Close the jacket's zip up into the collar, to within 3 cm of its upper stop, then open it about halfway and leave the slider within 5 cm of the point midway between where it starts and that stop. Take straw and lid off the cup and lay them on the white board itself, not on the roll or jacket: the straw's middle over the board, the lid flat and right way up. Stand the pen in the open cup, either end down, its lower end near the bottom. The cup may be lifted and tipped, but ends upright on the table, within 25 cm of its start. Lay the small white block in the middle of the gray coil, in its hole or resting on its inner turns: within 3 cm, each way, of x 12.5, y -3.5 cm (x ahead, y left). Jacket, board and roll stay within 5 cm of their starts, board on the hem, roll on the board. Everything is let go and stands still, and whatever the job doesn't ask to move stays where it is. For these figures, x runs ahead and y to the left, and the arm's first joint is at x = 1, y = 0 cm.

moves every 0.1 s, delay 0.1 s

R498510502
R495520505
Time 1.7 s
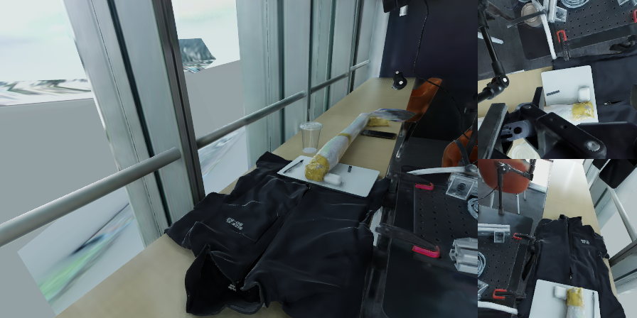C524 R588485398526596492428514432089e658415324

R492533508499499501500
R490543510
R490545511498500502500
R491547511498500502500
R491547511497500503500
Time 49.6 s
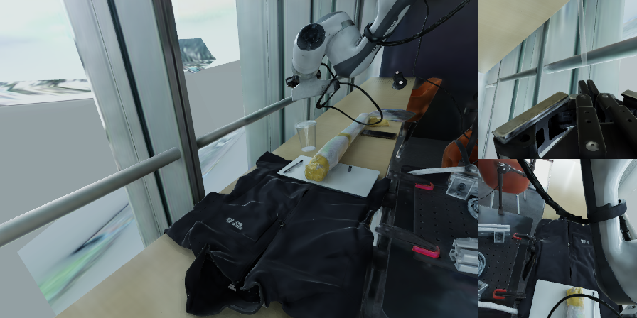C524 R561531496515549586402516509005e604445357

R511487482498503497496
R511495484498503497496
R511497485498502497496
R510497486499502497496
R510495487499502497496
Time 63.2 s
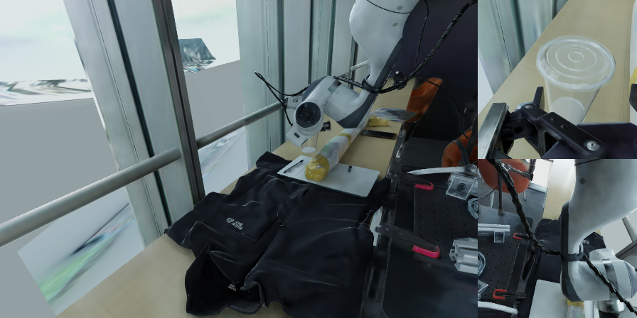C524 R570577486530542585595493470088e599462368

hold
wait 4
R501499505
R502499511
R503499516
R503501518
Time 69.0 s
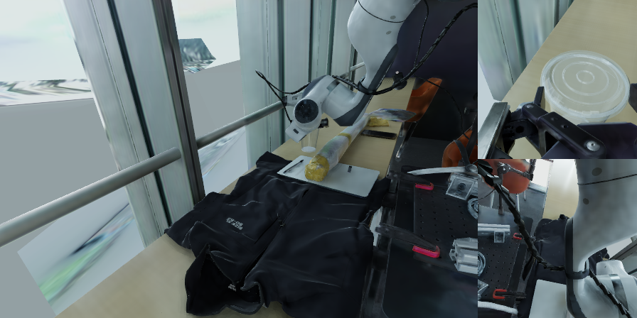C524 R572577496530542586595493470087e601467373

R500515499
R500514499
R500514498
R500514497
R499515497499500503490
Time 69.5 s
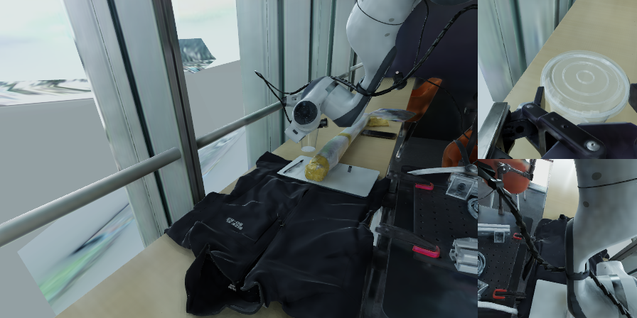C524 R572577497530541586595493470087e600468373

R498515497500500505490
R497515498501500508490
R496515498501500510490
R495515498502500512490
R494514498502499512490
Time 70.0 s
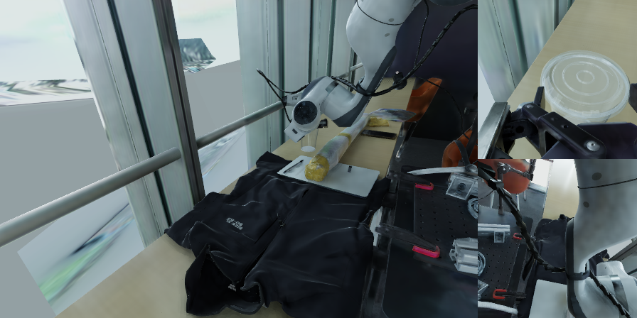C524 R572577497530541586595498468087e600468374

R494513497502498513490
R494513496502497514490
R495512496501497514490
R496512494500497514490
R497506492500497513490
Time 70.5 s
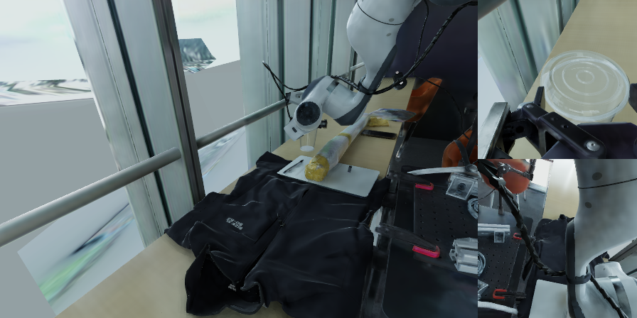C524 R571576499526539588594510468087e601468374

R498499490500497513490
R498492489498497510490
R500486488497497506490
R501481487496498501490
R503476488496498497490
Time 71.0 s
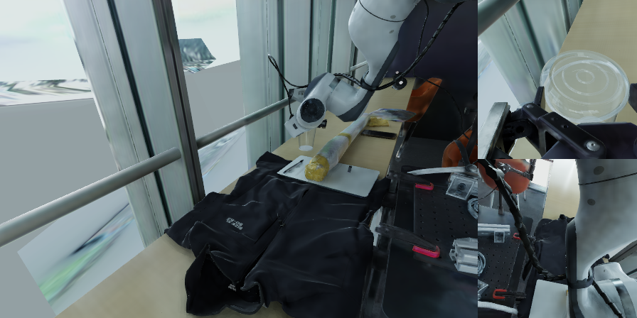C524 R570574499522540589593517469087e601466374

R504477489497498496490
R505481489497499498490
R505486488
R505490488
R505491488
